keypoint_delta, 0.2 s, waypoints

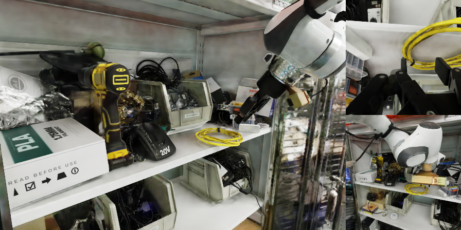R 217 152 693, -46 81 38, -64 -1 -76, 44. Camera 536, 0 20 98, 100 -2 0

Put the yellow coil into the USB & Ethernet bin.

R501496511495498497501499503
